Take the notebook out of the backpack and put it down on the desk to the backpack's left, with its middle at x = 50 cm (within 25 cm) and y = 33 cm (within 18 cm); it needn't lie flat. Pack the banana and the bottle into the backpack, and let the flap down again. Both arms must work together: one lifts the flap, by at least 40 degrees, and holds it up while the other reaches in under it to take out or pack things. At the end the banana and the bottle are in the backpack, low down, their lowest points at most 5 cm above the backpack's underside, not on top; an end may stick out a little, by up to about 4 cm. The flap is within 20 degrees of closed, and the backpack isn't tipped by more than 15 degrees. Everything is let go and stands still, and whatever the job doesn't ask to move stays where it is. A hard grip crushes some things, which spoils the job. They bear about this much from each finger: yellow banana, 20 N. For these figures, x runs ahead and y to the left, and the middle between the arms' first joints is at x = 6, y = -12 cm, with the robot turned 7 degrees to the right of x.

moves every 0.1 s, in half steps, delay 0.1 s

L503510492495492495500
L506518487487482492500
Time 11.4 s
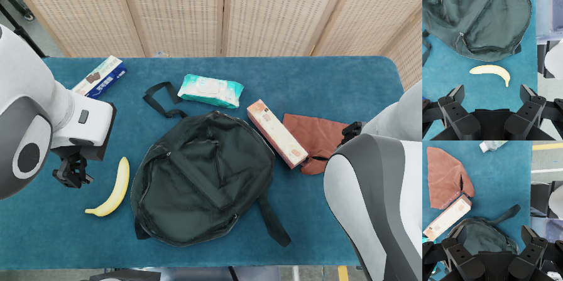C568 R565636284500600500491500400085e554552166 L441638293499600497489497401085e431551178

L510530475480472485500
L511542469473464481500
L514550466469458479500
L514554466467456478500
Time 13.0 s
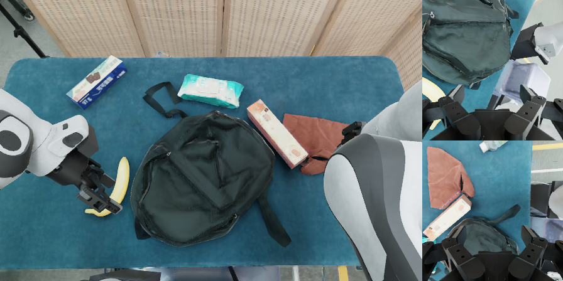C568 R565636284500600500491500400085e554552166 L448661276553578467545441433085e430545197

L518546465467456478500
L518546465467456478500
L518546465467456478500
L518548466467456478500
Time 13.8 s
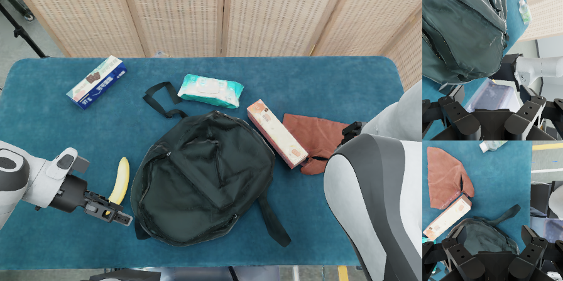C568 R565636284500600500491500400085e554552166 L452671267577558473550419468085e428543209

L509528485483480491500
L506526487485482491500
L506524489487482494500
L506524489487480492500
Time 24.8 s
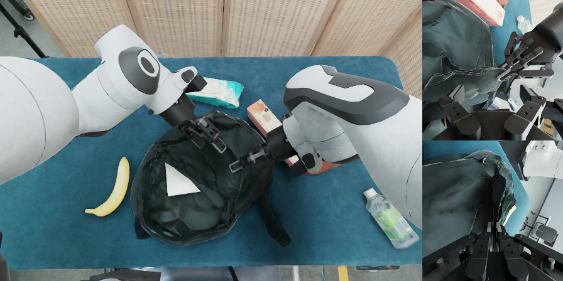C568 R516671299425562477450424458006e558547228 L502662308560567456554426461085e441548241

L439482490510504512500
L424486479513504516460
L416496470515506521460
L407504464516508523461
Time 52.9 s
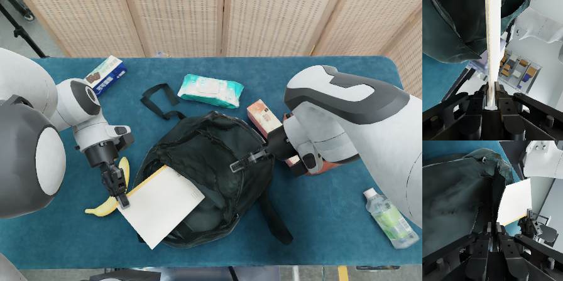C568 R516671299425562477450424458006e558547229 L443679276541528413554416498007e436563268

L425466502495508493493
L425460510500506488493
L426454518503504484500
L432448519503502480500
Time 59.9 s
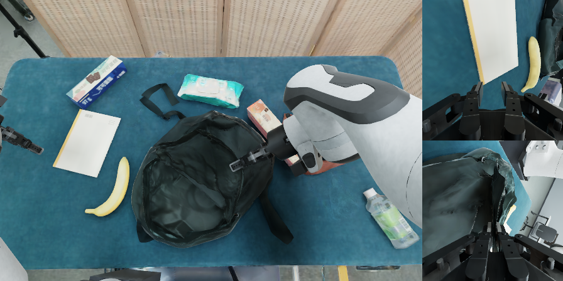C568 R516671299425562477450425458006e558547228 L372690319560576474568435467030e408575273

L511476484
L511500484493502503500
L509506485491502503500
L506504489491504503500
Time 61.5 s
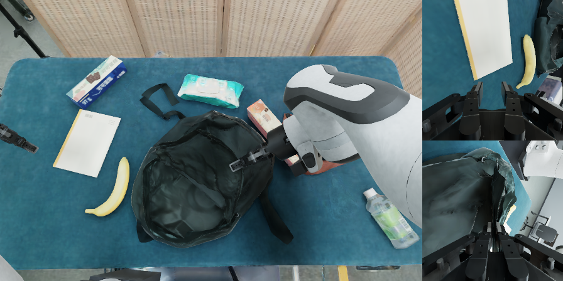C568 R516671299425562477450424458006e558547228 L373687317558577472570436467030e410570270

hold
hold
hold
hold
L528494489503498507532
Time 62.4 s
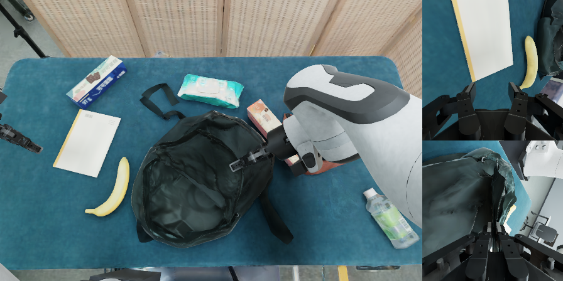C568 R516671299425562477450424458006e558547228 L378687316552581474574442467060e414564264

L597478443512492526500
L580480446511492520500
L585484443513492520500
L585488443512490522500
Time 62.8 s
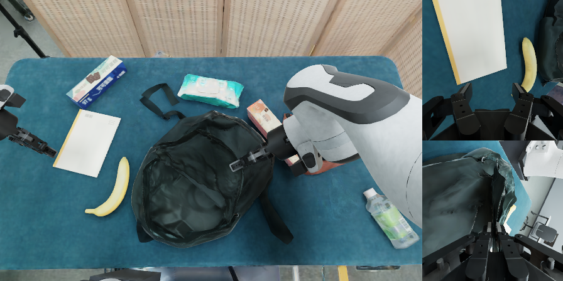C568 R516671299425562477450424458006e558547228 L389684312542588479582453467062e421554252

L593492439514490525500
L580492448511492518500
L584496447511492518500
L586500447513492520500
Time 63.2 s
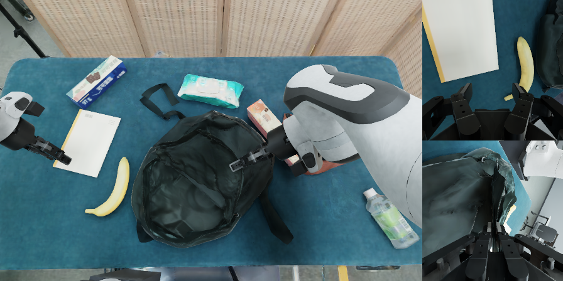C568 R516671299425562477450424458006e558547228 L399683307532593484588464468062e424547238

L594504447514490525500
L581504453511492518500
L583506451513492516500
L583512451513492518500
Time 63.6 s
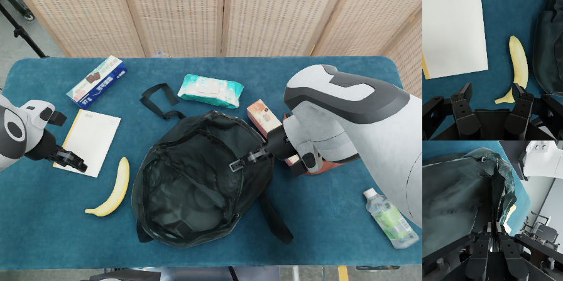C568 R516671299425562477450424458006e558547228 L410684302521597489592476470062e426544225

L586516449513492520500
L575516454511494516500
L568514457510494514500
L557512461510494514500
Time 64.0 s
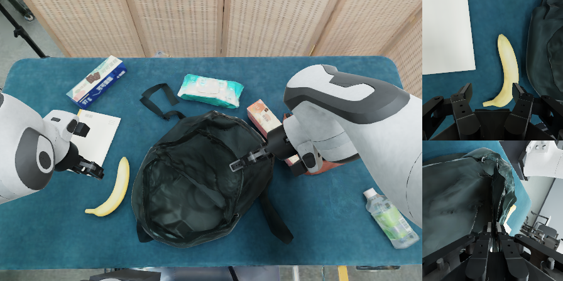C568 R516671299425562477450424458006e558547228 L420686297511599494595488471062e427543217

L550512466508494512500
L544512467507494509500
L534512469505494507500
L525512472505494507500
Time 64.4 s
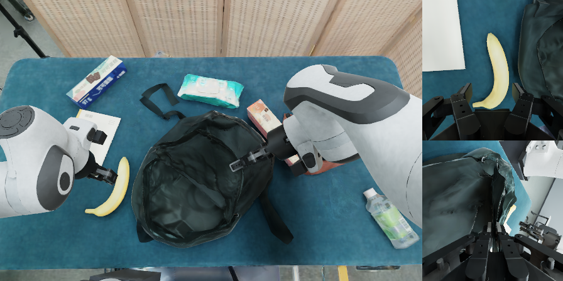C568 R516671299425562477450424458006e558547228 L427687294505600497596495473062e429543213

L520510475505496507500
L518510477505496505500
L518510477503496505500
L518510477503496505500
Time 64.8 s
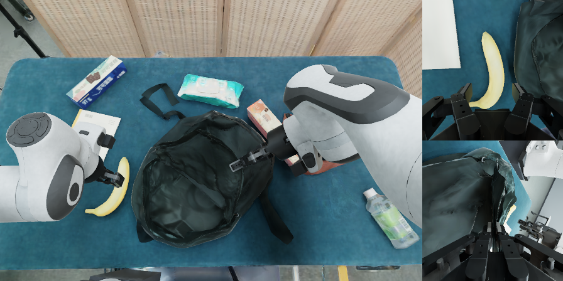C568 R516671299425562477450424458006e558547228 L430687293501600499596498474062e430543212

L514510478
L507508481
L503508484
L500506486
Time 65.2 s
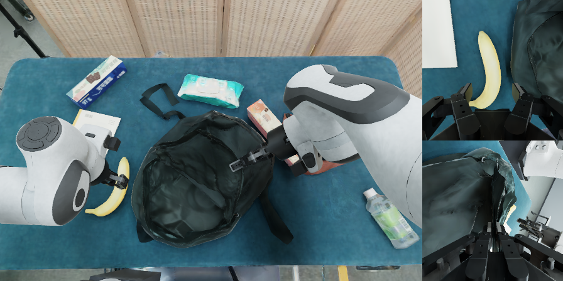C568 R516671299425562477450424458006e558547228 L432688292500600499597500474062e431543211

L500506486
L501506484
L500506486
L500504490
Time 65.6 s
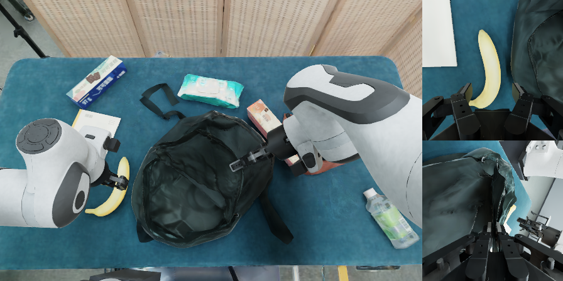C568 R516671299425562477450424458006e558547228 L432688291500600499597500475062e431543211

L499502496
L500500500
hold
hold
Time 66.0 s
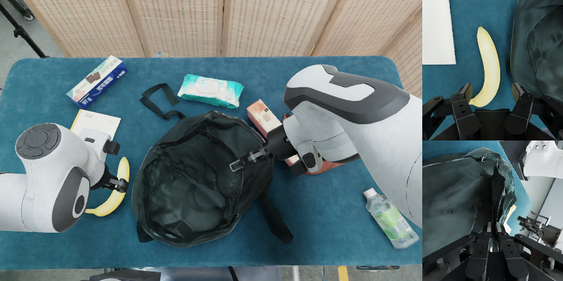C568 R516671299425562477450424458006e558547228 L432688290500600500597500475062e431543211

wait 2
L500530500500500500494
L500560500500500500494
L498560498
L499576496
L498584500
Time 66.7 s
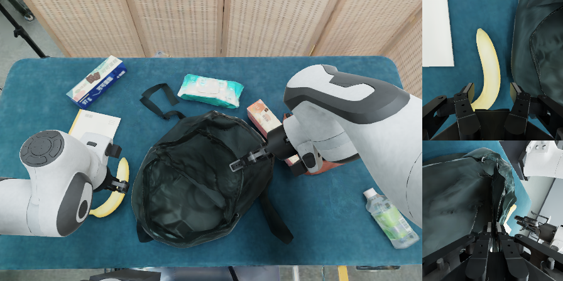C568 R516671299425562477450424458006e558547228 L432694290500600502597501475056e431543217

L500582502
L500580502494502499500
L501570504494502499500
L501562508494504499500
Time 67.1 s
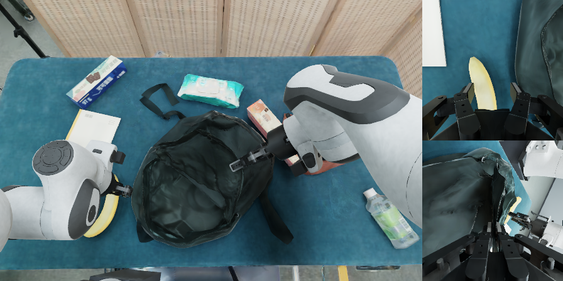C568 R516671299425562477450424458006e558547228 L432703289500600502597500476056e432545230

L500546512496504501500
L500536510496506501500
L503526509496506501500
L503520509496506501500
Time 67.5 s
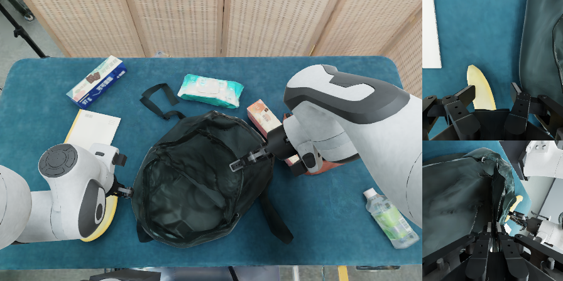C568 R516671299425562477450424458006e558547228 L431706289500600502597500476056e433546237

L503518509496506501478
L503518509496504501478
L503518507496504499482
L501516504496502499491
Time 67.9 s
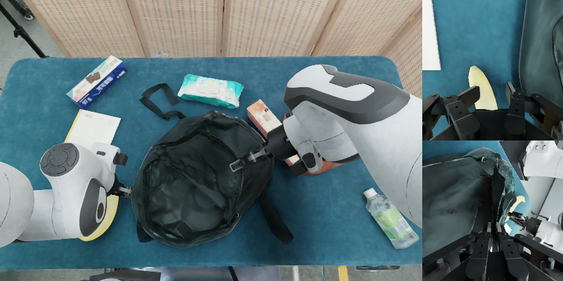C568 R516671299425562477450424458006e558547228 L432707290500600501597500475034e434547238

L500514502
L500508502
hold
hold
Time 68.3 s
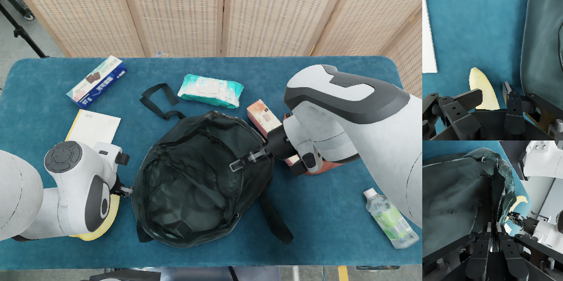C568 R516671299425562477450424458006e558547228 L432709290500600499597500474034e435548241

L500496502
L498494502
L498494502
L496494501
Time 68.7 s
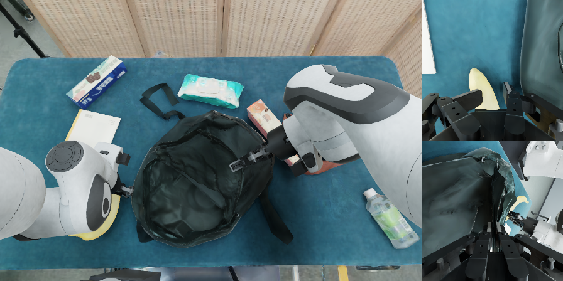C568 R516671299425562477450424458006e558547228 L432709290500600499597500475034e435548242

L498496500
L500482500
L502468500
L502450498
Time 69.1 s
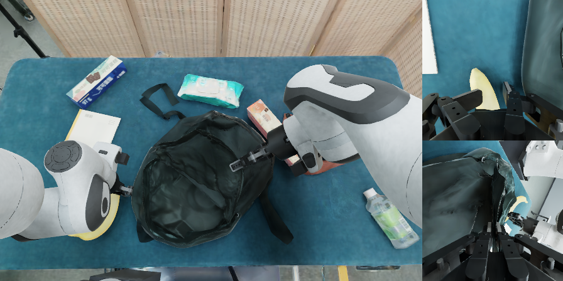C568 R516671299425562477450424458006e558547228 L431708291500600500597500474034e434547240

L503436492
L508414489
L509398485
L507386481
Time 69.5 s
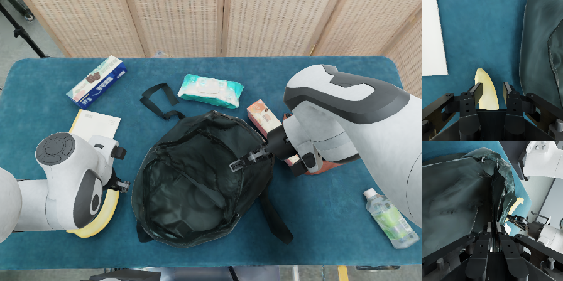C568 R516671299425562477450424458006e558547228 L432700293500600500596500473034e432545228

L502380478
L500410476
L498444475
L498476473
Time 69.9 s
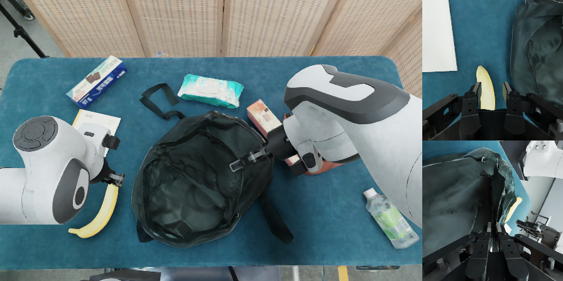C568 R516671299425562477450424458006e558547228 L432685294502600502596499473034e430543211

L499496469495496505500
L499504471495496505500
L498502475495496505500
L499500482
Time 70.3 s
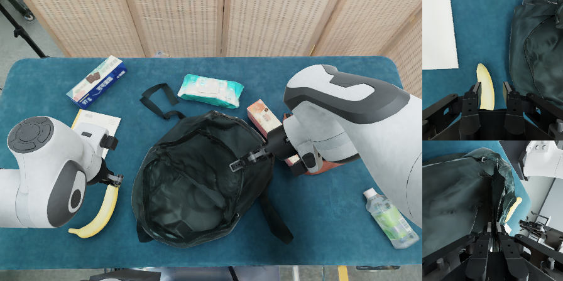C568 R516671299425562477450424458006e558547228 L432685292501600500596500473034e430543206

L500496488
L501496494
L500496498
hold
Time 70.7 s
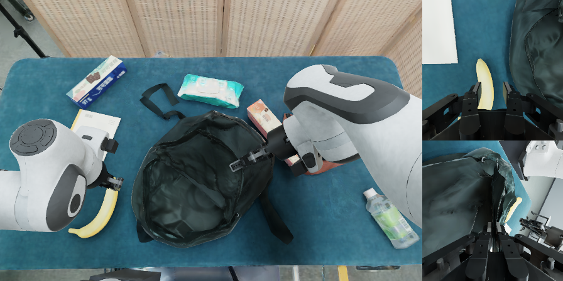C568 R516671299425562477450424458006e558547228 L432685290500600500597500475034e430544205

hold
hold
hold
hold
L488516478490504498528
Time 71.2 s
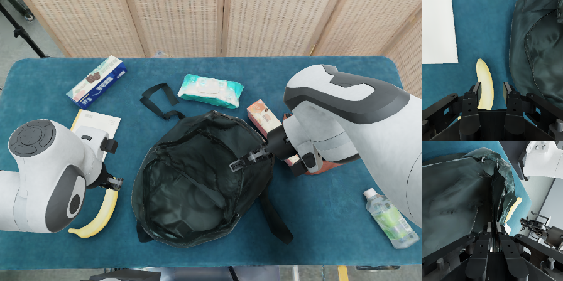C568 R516671299425562477450424458006e558547228 L432684290500600500597500475034e430544204

L477528456483508495528
L472532451483510495524
L467534452483512493516
L469532456483512495507
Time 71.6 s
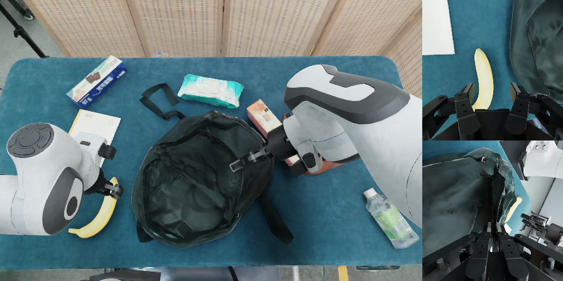C568 R516671299425562477450424458006e558547228 L429687283501600493596497473062e429544204

L474530463485512495500
L477526470487512496500
L480524476489512494500
L481520481489510494500
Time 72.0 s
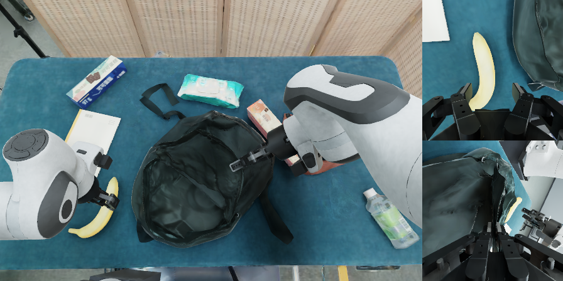C568 R516671299425562477450424458006e558547228 L427690278502599486595494470062e429543206

L483518483490508496500
L484518485490508496500
L484518487492508497500
L484518487493508495500
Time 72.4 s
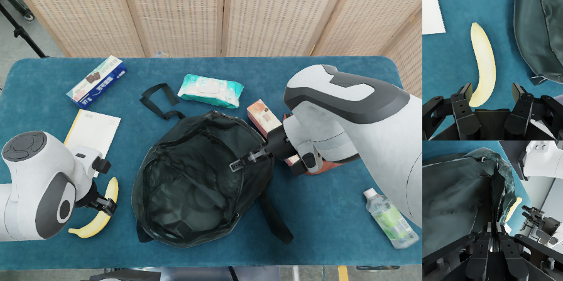C568 R516671299425562477450424458006e558547228 L425692275502598482595492469062e429543207

L485514491495508495500
L487512494494506497500
L490510498496506497500
L492508501496506497500
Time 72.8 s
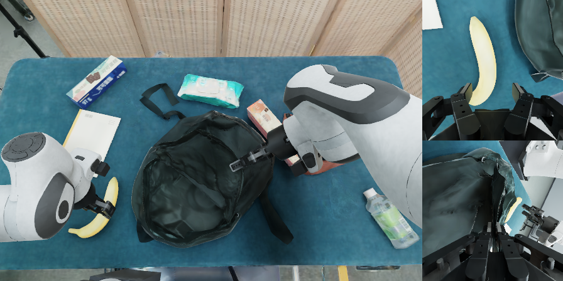C568 R516671299425562477450424458006e558547228 L425693274502598481594491468062e428543208

L492508501498506498500
L491508503498506498500
L491506503
L493504505
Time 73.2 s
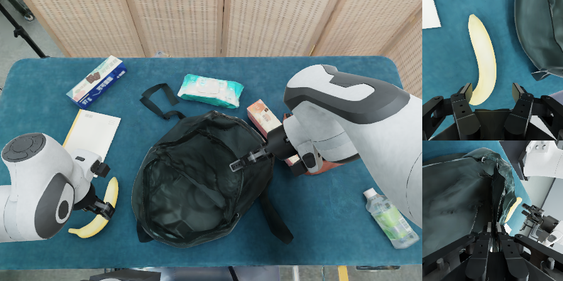C568 R516671299425562477450424458006e558547228 L424693273503598479594490466062e428543209

L495502507
L496500510
L499500508
L501500504
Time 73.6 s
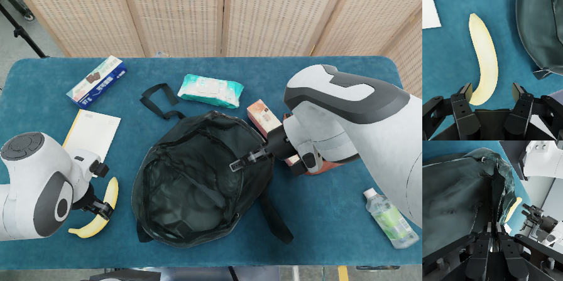C568 R516671299425562477450424458006e558547228 L423694274503598479593490465062e428543210

hold
hold
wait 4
L502524498500498500494
L502546498500498500494
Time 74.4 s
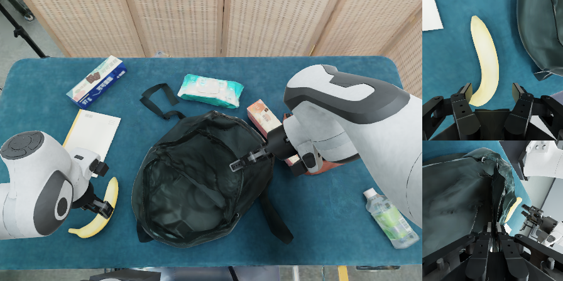C568 R516671299425562477450424458006e558547228 L423694274503598480593490465060e428543213

L505560495
L505566493
L505560493
L505554497
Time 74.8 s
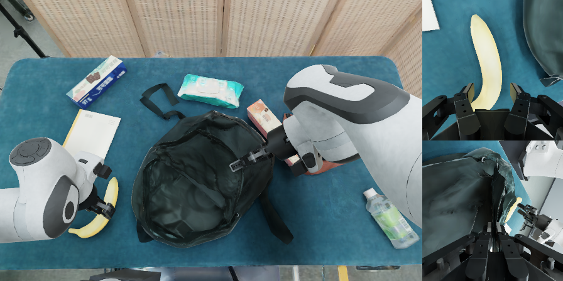C568 R516671299425562477450424458006e558547228 L423702274502598481593491466056e429544222

L504544501
L503538505
L503526507
L503516509
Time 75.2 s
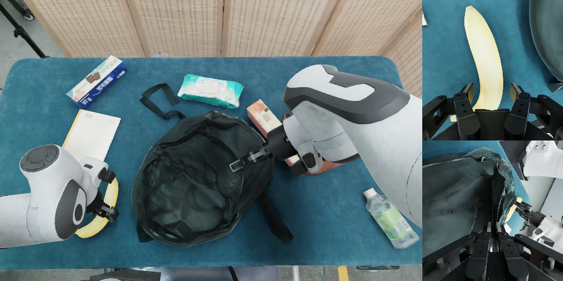C568 R516671299425562477450424458006e558547228 L423707273503598480594491466056e429545232

L503508509
L503502509
L505500509500500498478
L505500507500500498478
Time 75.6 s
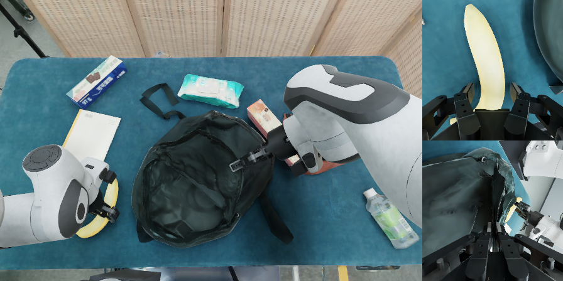C568 R516671299425562477450424458006e558547228 L423708273502598480593491466052e430546235

L503500505500500498482
L502500502498500500491
hold
hold
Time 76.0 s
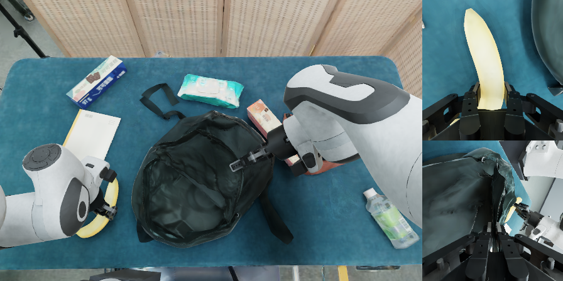C568 R516671299425562477450424458006e558547228 L424708274503598480593490466034e430546235

hold
hold
hold
hold
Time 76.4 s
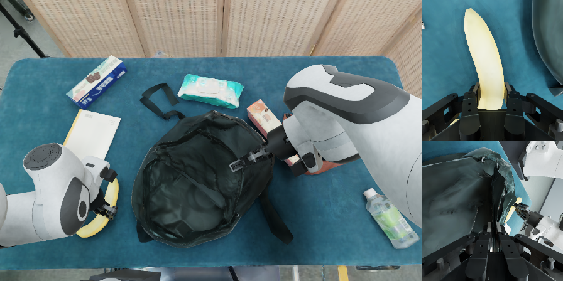C568 R516671299425562477450424458006e558547228 L424708274503598480593490466034e430546235

hold
hold
hold
L500486498
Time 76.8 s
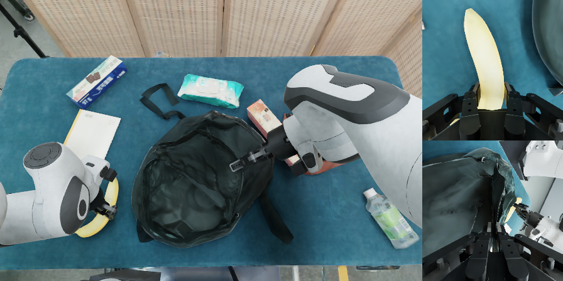C568 R516671299425562477450424458006e558547228 L424708274503598479593490466034e430546235

L500472498
L500454498
L502438498
L502414500
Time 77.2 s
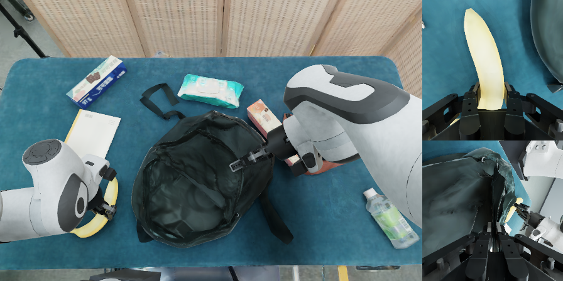C568 R516671299425562477450424458006e558547228 L424706274503597477593489465034e429545230

L500394500506496501500
L498382500508496501500
L496376497510496502500
L497406495510496504500
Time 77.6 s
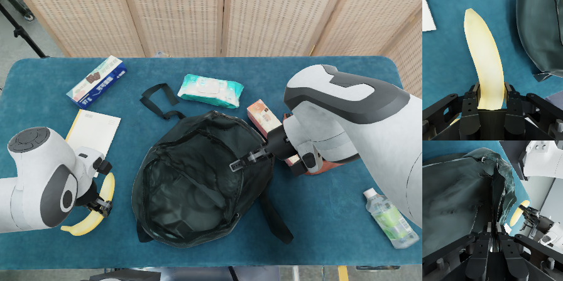C568 R516671299425562477450424458006e558547228 L424692275505597476593487465034e428543214

L495440493509496506500
L494470489507498505500
L492490485503498507500
L493500483501498506500
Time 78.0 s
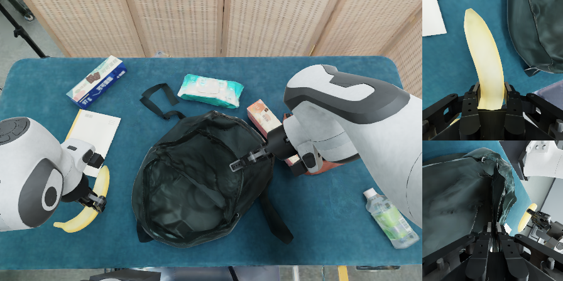C568 R516671299425562477450424458006e558547228 L425684276506598479593487465034e427544201

L492500485501498506500
L494498489503498507500
L497496493
L498496498
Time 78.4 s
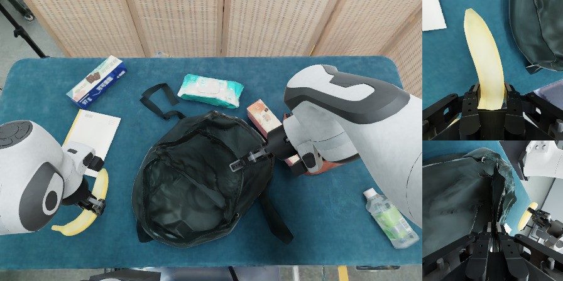C568 R516671299425562477450424458006e558547228 L424685274503598478593489466034e428544199

hold
hold
hold
hold
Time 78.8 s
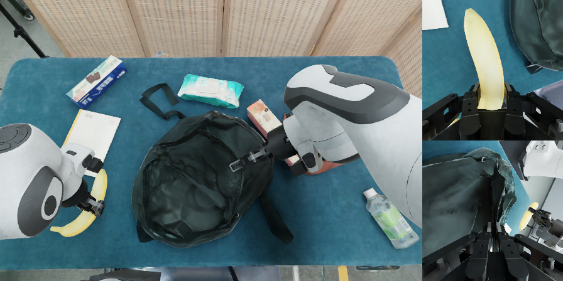C568 R516671299425562477450424458006e558547228 L424684273503598480594490466034e428545197

L500502502
L500502502
L500502502
L500502502
L500502502
L500502502
L500502502
L500502502
L500502502
L500502502
L500502502
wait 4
